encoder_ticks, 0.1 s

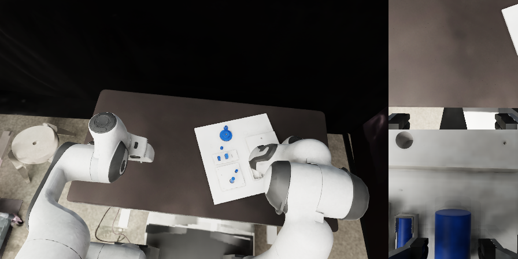R joints 0 25 -10 -142 17 167 -1, 449 -349 33, 1 0 -100, 35 -94 0, 46. L joints -1 -38 1 -159 0 121 46, 332 253 310, 1 0 -100, -1 -100 0, 78. Camera 40 1 1189, 44 3 -90, 10 -100 1
2051,2331,1939,427,2244,3944,2042,46,2042,1610,2059,240,2053,3426,2567,78

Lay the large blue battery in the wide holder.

2049,2334,1943,429,2246,3947,2040,46,2042,1610,2059,240,2053,3426,2567,78
